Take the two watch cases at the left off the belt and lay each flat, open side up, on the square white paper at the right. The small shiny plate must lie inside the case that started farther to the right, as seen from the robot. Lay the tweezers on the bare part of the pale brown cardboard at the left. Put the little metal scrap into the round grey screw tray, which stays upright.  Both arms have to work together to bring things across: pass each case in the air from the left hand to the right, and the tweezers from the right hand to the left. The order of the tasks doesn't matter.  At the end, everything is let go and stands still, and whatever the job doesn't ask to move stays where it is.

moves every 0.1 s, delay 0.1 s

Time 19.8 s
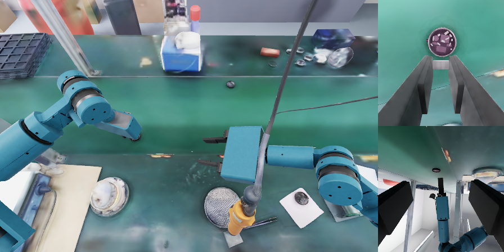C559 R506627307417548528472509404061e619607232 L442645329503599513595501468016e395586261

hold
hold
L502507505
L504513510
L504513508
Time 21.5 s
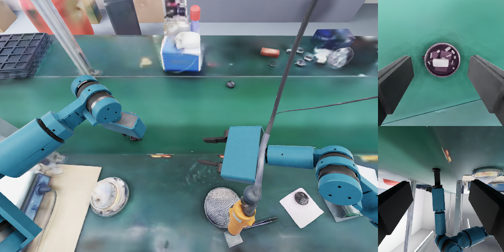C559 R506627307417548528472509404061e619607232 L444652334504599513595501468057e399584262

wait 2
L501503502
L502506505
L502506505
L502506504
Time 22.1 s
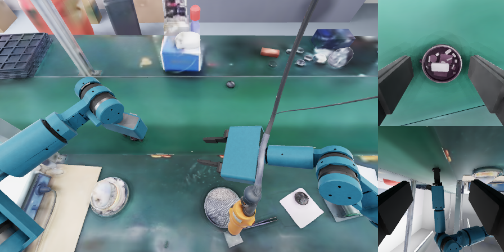C559 R506627307417548529472509404061e619607232 L444655334504599513595501468057e400584262

L501503503500500500474
L501500501500500500474
L500500500500500500486
L500500500500500500493
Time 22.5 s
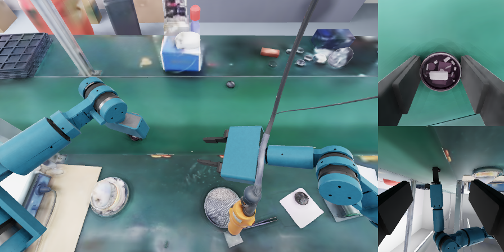C559 R506627307417548529472509404061e619607232 L445656335504599513595500468039e402583262

L500500500500500500493
L499500500500500500493
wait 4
L502492499
L503484499
L509476498
L514470495501500499490
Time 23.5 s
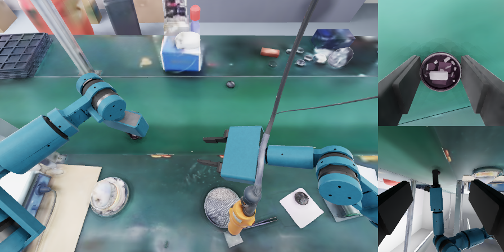C559 R506627307417548529472509404061e619607232 L446651335504599513595501468039e402582263

L525475491501499498490
L534483486501499498504
L543488481502499497500
L549492477501499496500e517503496
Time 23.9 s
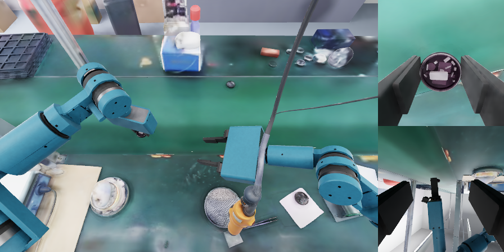C559 R506627307417548529472509404061e619607232 L460640329507599516595498470039e407581262

L552493475501499496500e521501496
L550492477502499497500
L548493477501500497500
L545493479501499497500
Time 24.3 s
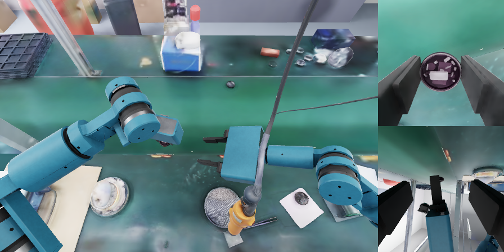C559 R506627307417548529472509404061e619607232 L479637320511598517596494472039e415582260

L537494483
L530495485501500498500
L521497490
L514499493
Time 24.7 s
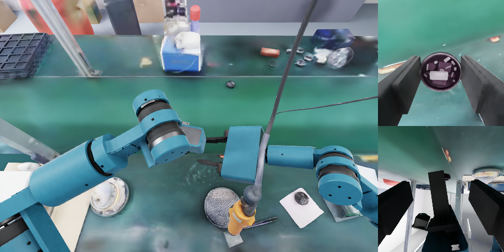C559 R506627307417548529472509404061e619607232 L494635313514597519596492472039e424583257

L507499496
L502499499
Le497497503
hold
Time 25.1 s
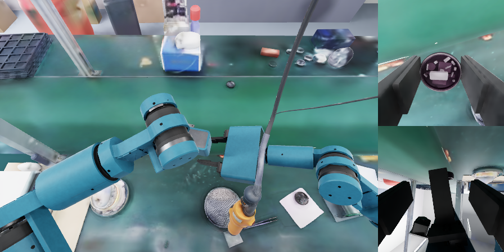C559 R506627307417548529472509404061e619607232 L497635311514597519596491472039e426582257

hold
hold
L500500500500500500490
hold
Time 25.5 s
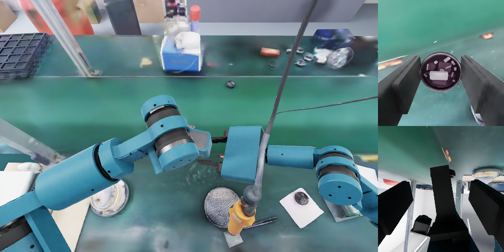C559 R506627307417548529472509404061e619607232 L497635311514597518596491472039e426582257

R492507502500500500495 L500500500500500500504
R483514503500500500495
R480514503 L500500500500500500490
R481512504
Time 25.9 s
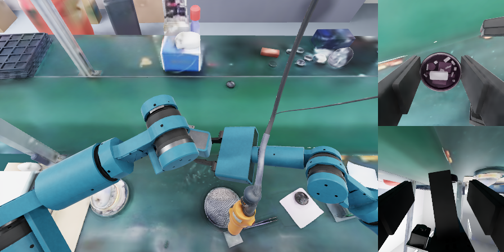C559 R501631309417548529472509404057e614608233 L497635311514597518596491472039e426582257

R484510504 L500500500500500500504
R486508504
R492504502500500500475 L500500500500500500490
R497501500500500500475e495503498
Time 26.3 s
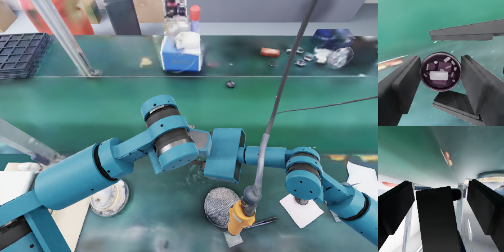C559 R495635310417548529472509404051e609609234 L497635311514597518596491472039e426582257

R500500500500500500486 L500500500500500500504
R500499500500500500493
R500500500500500500493 L500500500500500500490
R500500500500500500493 L500500500500500500504
